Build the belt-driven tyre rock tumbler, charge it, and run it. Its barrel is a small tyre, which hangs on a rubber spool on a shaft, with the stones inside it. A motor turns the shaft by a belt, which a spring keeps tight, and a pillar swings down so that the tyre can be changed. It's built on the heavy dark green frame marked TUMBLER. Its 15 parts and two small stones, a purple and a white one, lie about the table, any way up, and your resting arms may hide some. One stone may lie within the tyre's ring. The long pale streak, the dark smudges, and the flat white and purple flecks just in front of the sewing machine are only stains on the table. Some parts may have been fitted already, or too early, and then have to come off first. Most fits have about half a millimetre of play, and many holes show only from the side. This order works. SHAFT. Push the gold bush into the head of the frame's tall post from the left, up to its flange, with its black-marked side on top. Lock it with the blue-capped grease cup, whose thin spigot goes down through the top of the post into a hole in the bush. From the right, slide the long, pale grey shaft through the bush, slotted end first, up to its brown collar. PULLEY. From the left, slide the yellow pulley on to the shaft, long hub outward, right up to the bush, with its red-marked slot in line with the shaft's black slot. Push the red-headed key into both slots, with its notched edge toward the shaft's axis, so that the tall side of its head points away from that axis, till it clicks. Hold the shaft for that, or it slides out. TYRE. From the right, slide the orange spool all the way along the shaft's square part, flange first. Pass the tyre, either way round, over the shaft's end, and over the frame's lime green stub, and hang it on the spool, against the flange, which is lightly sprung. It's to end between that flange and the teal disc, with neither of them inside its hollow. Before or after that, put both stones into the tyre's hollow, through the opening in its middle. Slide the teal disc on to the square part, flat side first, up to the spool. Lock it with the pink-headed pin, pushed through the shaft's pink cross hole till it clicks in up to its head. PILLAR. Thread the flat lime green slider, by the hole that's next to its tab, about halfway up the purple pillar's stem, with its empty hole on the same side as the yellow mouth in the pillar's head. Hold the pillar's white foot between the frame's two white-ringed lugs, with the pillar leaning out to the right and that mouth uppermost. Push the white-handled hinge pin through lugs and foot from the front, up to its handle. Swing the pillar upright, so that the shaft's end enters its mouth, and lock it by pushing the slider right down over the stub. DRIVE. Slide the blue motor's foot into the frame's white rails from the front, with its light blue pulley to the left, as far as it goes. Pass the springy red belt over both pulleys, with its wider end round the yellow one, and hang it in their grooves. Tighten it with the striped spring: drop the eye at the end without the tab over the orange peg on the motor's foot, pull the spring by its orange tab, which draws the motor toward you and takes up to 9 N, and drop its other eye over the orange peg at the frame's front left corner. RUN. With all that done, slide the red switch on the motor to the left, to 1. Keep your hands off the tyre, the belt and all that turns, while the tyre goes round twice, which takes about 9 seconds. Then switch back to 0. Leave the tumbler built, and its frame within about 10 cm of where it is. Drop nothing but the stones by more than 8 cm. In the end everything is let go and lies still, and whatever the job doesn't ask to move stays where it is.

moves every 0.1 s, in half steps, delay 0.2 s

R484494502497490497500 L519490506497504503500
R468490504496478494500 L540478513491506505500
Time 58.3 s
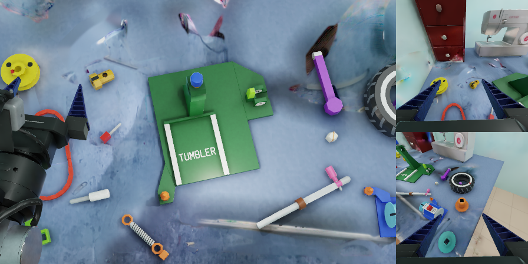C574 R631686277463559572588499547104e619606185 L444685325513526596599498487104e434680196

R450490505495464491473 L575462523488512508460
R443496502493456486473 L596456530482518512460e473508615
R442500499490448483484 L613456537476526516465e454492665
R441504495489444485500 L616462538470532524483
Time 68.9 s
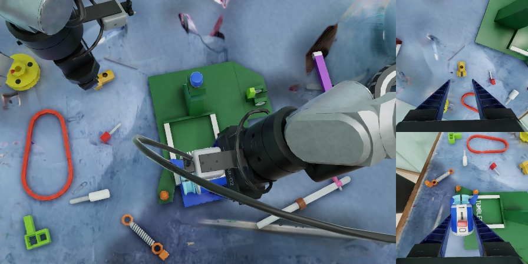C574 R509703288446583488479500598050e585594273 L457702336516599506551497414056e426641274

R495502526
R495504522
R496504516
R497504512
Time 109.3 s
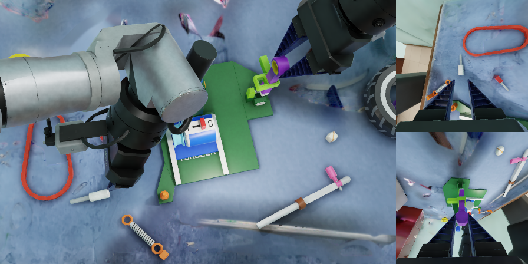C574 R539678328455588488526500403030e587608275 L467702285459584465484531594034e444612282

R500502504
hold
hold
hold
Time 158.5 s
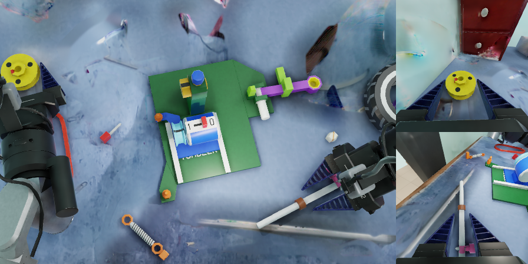C574 R556713278430562466455497589025e610617256 L422709342474520595596499527068e427680212

R501502498500500500489 L500502500500500500460
R500502500500500500489 L500502500500500500460e493498501
R500502500498500499489
hold
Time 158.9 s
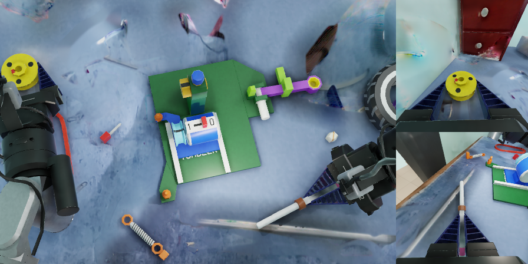C574 R556714278429562466455497589012e610617257 L422709342474520594596498527068e427680212

hold
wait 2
R500480500 L498478499
R500458500 L498454499
R486440527513502505490 L530448526491502492490
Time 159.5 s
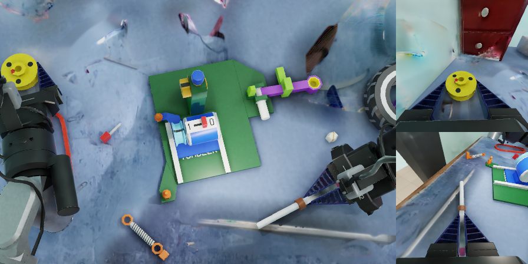C574 R556713277430562466455498589012e611616256 L422709342473521594596499528068e425680214

R473438549521504511490 L561464550479504482490
R461444586534506517490 L602464563477514484490
R457452608543510521490 L618474559473524486490
R463456619546514520490 L634474548471534492490
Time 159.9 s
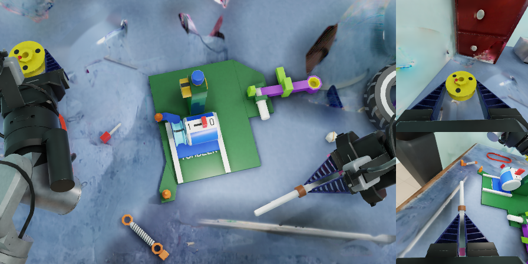C574 R552702287425562477458482589012e613611254 L432703349479536591597494525068e422677225

R471460620545516517490 L631470540472538499490
R473456621546518515490 L632462528474544504490
R474452617544518514490 L628456520475550509490
R474452598538516512490e507532490 L603442513476552520490
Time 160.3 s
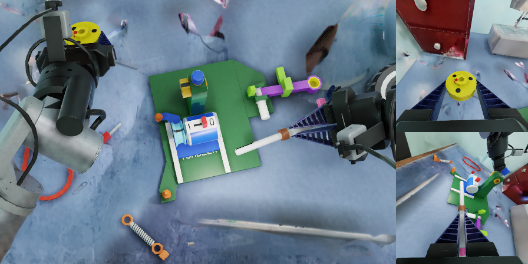C574 R545694312417555506471448580012e613613253 L460699356505557582600494498068e422669246

R472456582533516510490e507532488 L577432507478554527490e519424593
R469464552523512508490 L524426495479546539490e510420578
R468474530513506505490 L485424485482538547490
R480486511506502502490 L477454451484534552490
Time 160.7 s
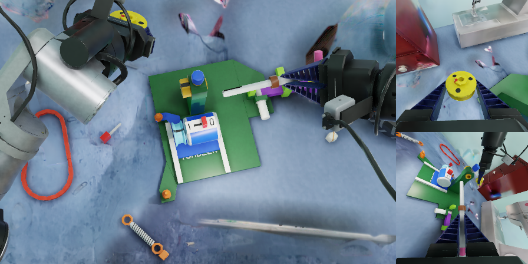C574 R540686329416546527483429568012e614617251 L476688356520574564591510461068e424656263

R490492502 L490484422482532553490
R497494501 L501510400481536555490
R499494502 L502512399483536556490
R499494502 L497516399483536556490e505452524
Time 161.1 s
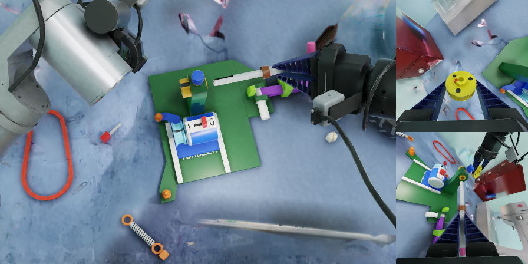C574 R537685330416545529484427567012e614618251 L472684341502587550570535437068e425643272

R499494502 L499510406486538553490e500404537
R499496502 L487500429490532548490
R499496502 L490494446493528543490
L496494464496518529490e528434521
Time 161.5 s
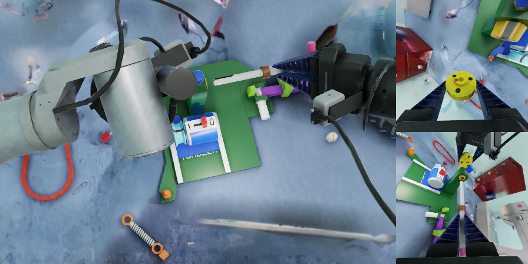C574 R537685330415545529485427567012e614618251 L471687322480589542536546419068e427632277

L496494479498512521490
L498494490500506511490
L502498494e506488502
hold
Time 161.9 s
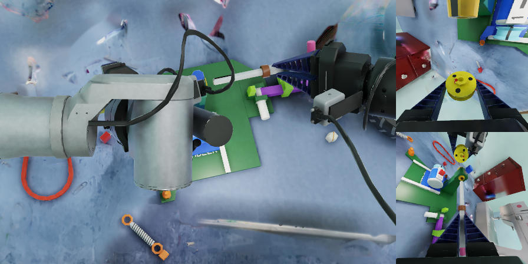C574 R537684330415545529485427567012e614618252 L471686316470586542521549415068e431622280

hold
hold
hold
hold
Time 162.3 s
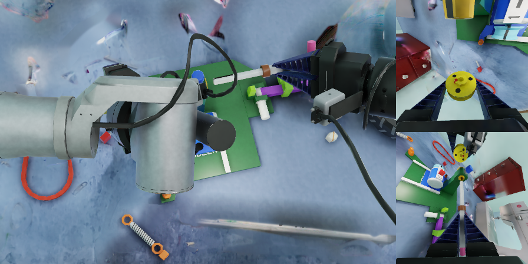C574 R537684330415545529485427567012e614618252 L471686316470586542521549415068e432621280

hold
R492502499497498501490
R484502497
R484504496
R487504495
R489504495
R489502495
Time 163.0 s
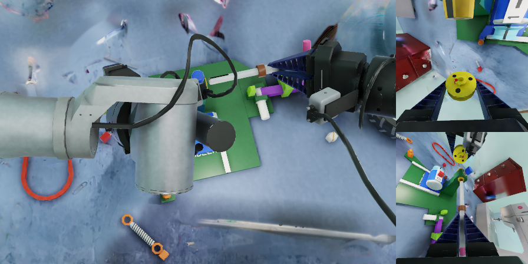C574 R535684330415544528485428567012e613618252 L471686316470586542521549415068e432621280

R487502495
R485502494
R489502495
R494502498
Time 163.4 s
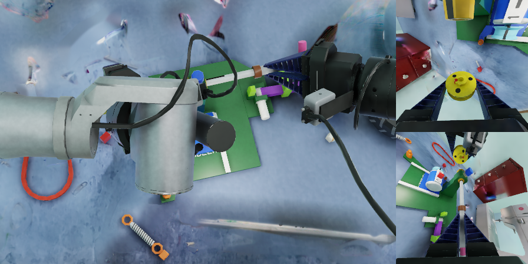C574 R533684330415545528484428567012e613618253 L471686316470586542521549415068e432621280

hold
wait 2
R491502496
R481504494497500501490
R473502493
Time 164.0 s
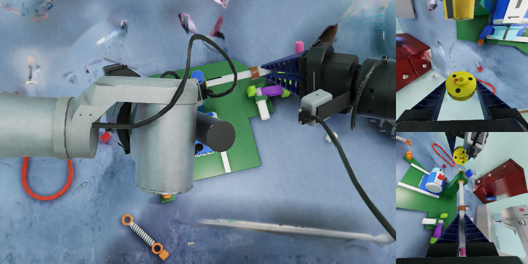C574 R532685329415544528485428567012e613618253 L471686316470586542521549415068e432621280

R471502492
R469500491e497512501
R465500490e497512501
R454498485
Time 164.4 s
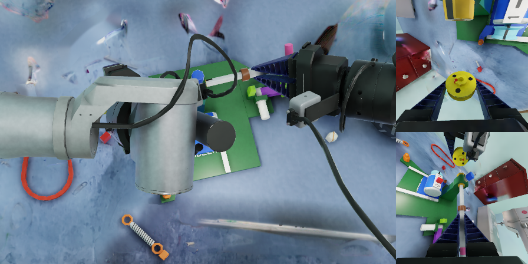C574 R528685329416546529485428568012e612618254 L471686316470586542521549415068e432621280

R446496479500496504490
R500500500500500500490
R500500500500500500490
R493502501
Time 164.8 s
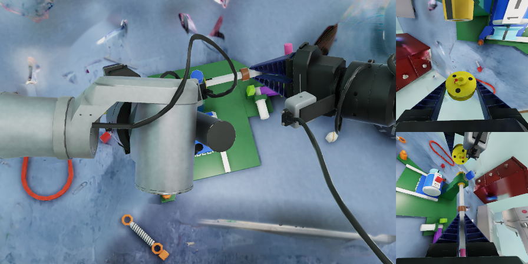C574 R529685329416546530485428568012e613619253 L471686316470586542521549415068e432621280

hold
hold
hold
hold
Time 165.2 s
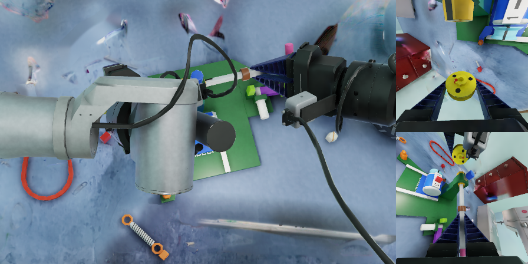C574 R528685329417546530485428568012e613619253 L471686316470586542521549415067e432621280

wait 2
R501500498
R501498498496502498490
R502498496
R500496496497500497490
R495498496
R491498496
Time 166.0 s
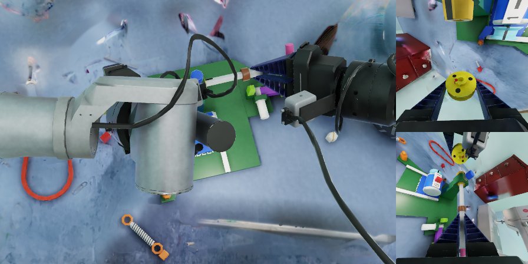C574 R528685329418548530485430570012e613617253 L471686316470586542521549415067e432621280

R487498495
R485498494
R483498493
R483498493
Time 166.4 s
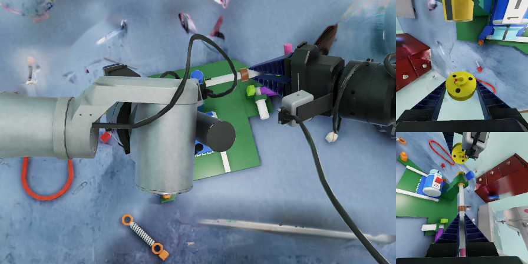C574 R527685329418549531485430570012e612616254 L471686316470586542521549415067e432621280

R485498494
R486496492
R486496492
R486496492
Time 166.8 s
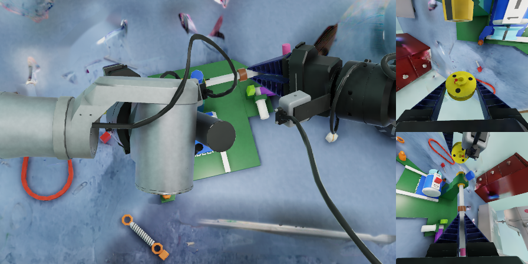C574 R527685329419549531485430570012e612616254 L471686316470586542521549415067e432621280

R486496492
R486496492
R486496492
R486496492
R486496492
R486496492
R486496492
R486496492
R486496492
R487494490
R488494488
R488494488
R487494490
R487494490
R487494490
R487494490
R487494490
R487494490
R487494490
R487494490
R487494490
R487494490
R487494490
R487494490
R489492489
R490492487
R490492487
R492494492
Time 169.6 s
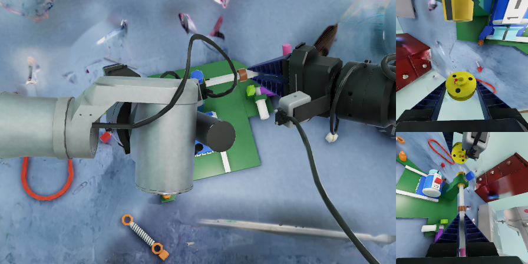C574 R527685329419549531485430570012e612616254 L471686316470586542521549415067e432621280

R492494492
R494494493
R494496493
R495496496
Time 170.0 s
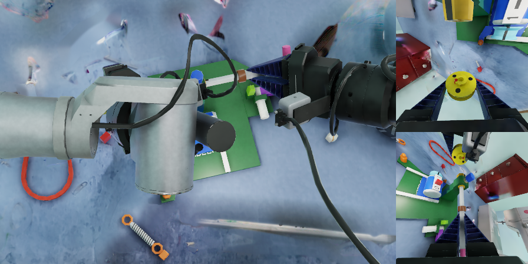C574 R526685328418549531485430570012e613616253 L471686316470586542521549415067e432621280

R495498496
R497498497
hold
hold
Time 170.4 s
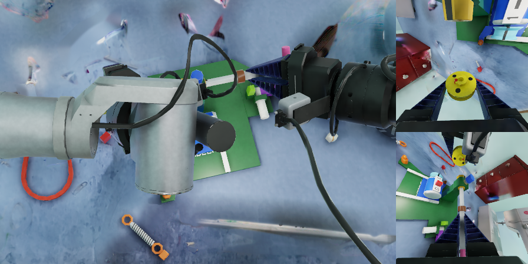C574 R526684328418548530485430570012e613616253 L471686316470586542521549415067e432621280

hold
R492500499
R486502498
R482502497
R484502497
R479502498
